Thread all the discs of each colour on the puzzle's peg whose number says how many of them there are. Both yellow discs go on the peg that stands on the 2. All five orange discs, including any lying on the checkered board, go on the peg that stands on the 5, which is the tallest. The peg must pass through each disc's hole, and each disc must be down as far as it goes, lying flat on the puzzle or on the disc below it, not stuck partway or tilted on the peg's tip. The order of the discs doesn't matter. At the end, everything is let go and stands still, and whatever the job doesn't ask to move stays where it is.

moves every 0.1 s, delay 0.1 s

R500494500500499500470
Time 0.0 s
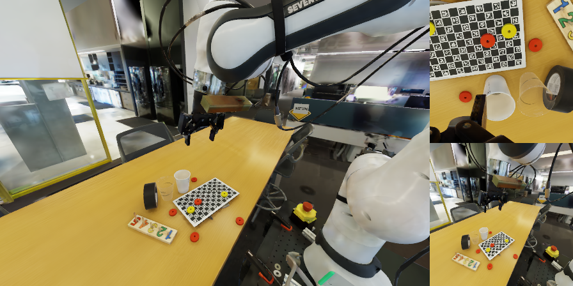C526 R489560362485598511417493444084e606483299

R499488501500499500470
R494494506500495499472
R489501511499492498482
R484521518499486496490
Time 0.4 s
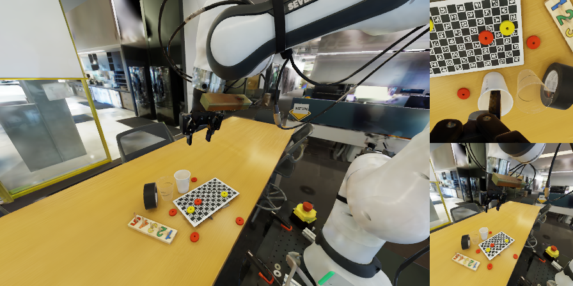C526 R488559362484598511418493443059e605483300

R479537523498481495500
R475556527498475494500
R472569529498471494500
R473577526498469493500
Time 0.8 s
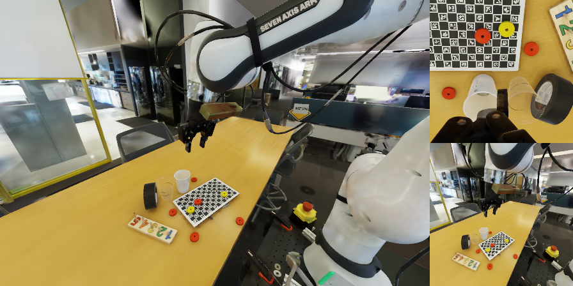C526 R484570367486599507430495429053e598482307

R475581523498468493500
R479581518498468494500
R481581516499467494500
R485581513499467494500
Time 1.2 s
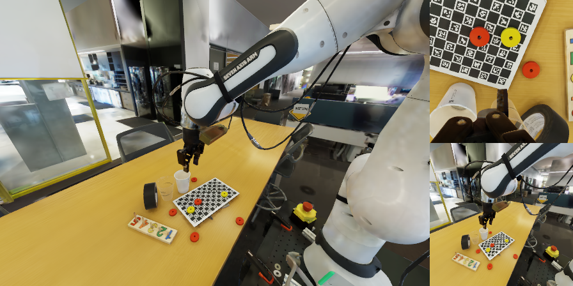C526 R480591372491600501451496413053e584482319

R487581512499467494500
R489578509499468495500
R490575509499470495500
R492564508499474496500
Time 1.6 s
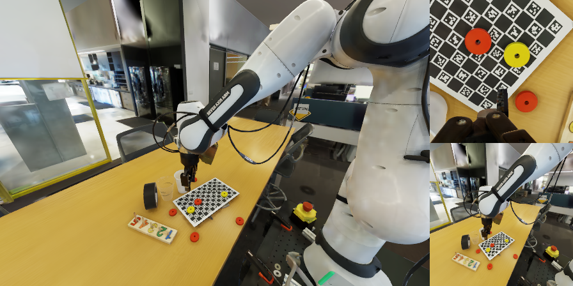C526 R477616373498600497481496402053e570487332

R493555507499477497500
R494541507500482498500
R495532507501485499500
R496522508501489499500
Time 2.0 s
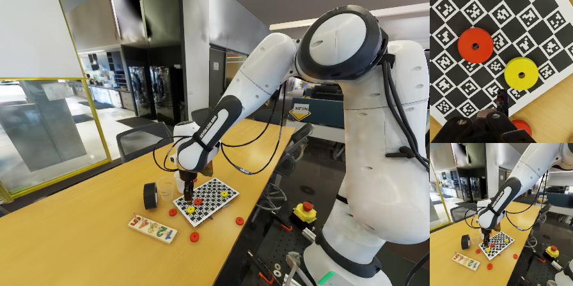C526 R477636373504600494506494400053e559495341

R497516507501491500500
R497512507501494500500
R497509507502495500500
R498506507502496500500
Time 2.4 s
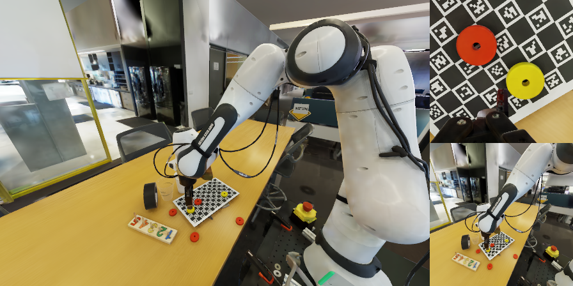C526 R476642373505600494513493401053e555498344

R498503507502497500500
R498500507
R498499507
R498499506
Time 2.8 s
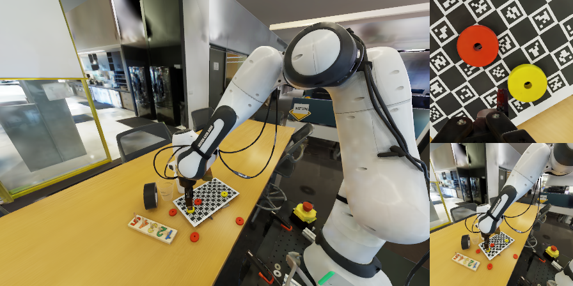C526 R476643374505600494514493401053e554499345

R498499506
R499500505
R499500503
hold
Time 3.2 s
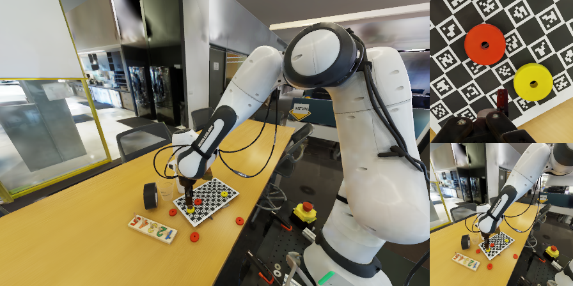C526 R476643375505600495515494401053e554499345

hold
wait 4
R499508500
R498515500
R498520500
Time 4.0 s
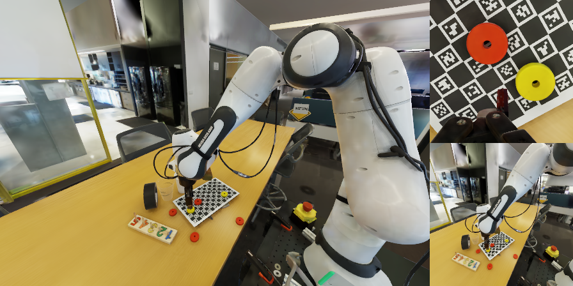C526 R476644375505600496516495401053e554500345

R498517500
R499515499
R499512499
R500510499
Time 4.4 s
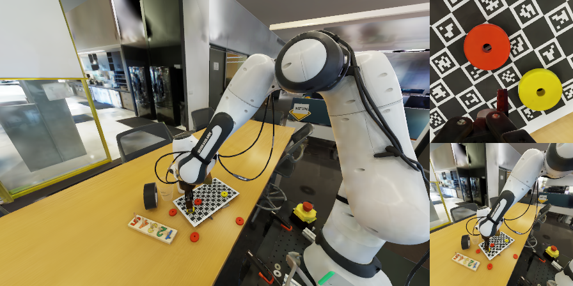C526 R476649375505600495516495402053e551502346

R500509499
R501509499
R501509499
R501508499
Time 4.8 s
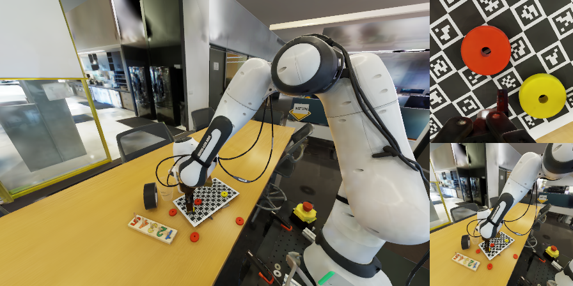C526 R476652375505600495517494402053e550504347

R500505499
R500503499
hold
hold
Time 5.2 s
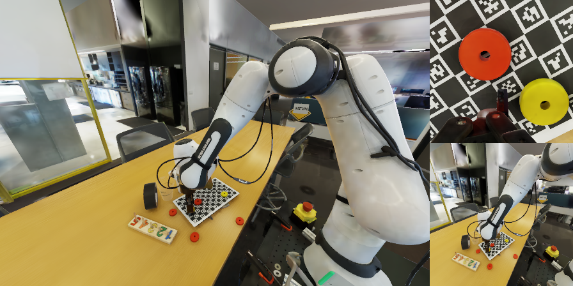C526 R476654375505600495517494402053e549505348

hold
hold
R500499499500502500460
R500499499500502500460
R500499499500501500460
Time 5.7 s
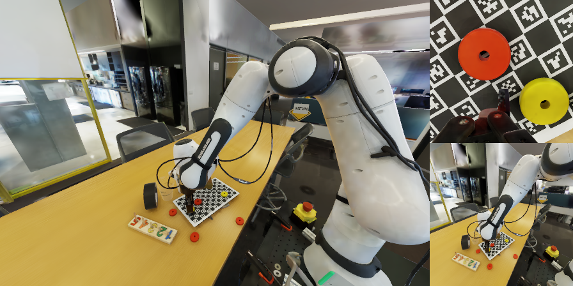C526 R476654375505600495516495401047e549505348

R500499499500500500460
R500499499500500500464
R500499499500500500464
R500492500500500500464
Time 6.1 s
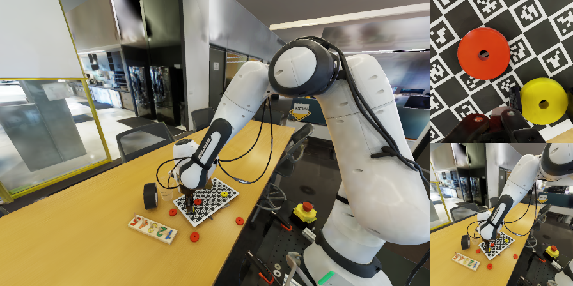C526 R476654375505600495515495401036e549505348

R500486500
R494477494500505501490
R488469487501510501490
R476467471501517501490
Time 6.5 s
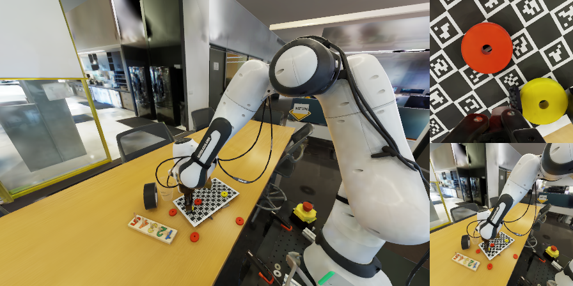C526 R474652375504600496513496401036e549504347

R465467456501522500490
R458473446501525500490
R455479443501527500490
R461488452500525500490
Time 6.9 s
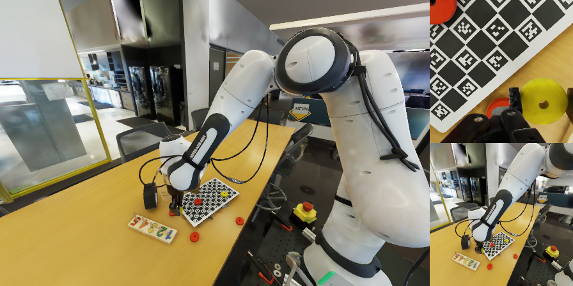C526 R462644364501600499492499400036e548502341

R467494462500523499490
R476503475499518499490
R481509483499515499490
R489515492499511498490
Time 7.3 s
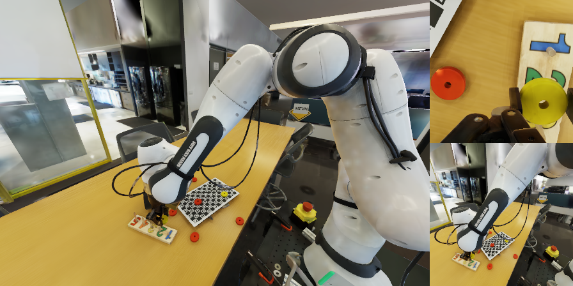C526 R452641351498600501472501404036e544503334

R494517497498507498490
R497516500498504498490
R499514501498503499490
R499509500
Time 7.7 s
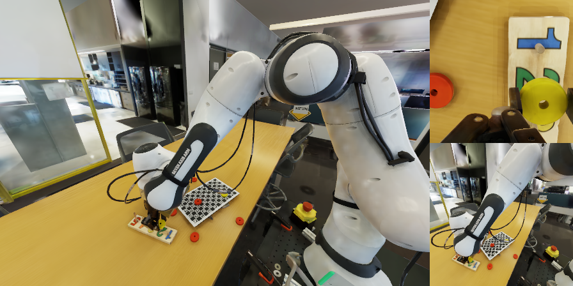C526 R450645350500600501465501406036e541506334

R498505499
R498502499
R498501499
R499501499
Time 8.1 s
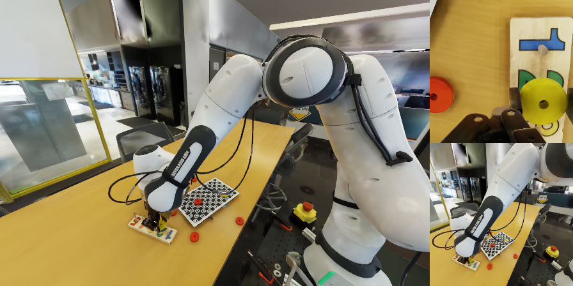C526 R450647350500600501464501407036e540507334

R499501498
R499501498
R499501498
R500501499
hold
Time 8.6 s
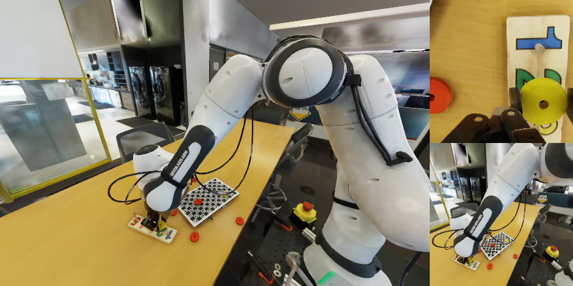C526 R449647349500600500463500407036e540507334

hold
hold
hold
hold
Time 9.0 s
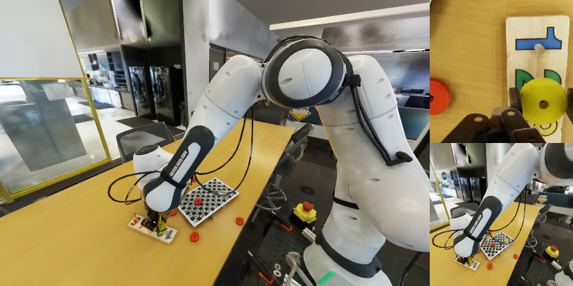C526 R449647349500600500463500407036e539507334

hold
hold
R498502501
R496504501
R495505501
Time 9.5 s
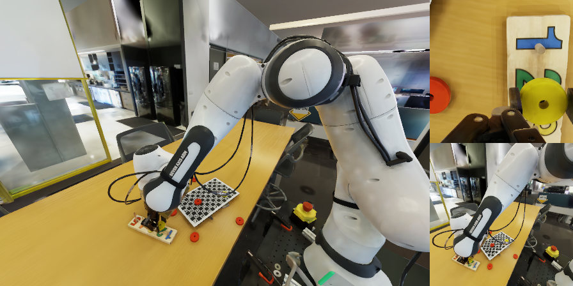C526 R449647349500600500464500407036e539507334

R496504501
R497503501
R498502500
hold
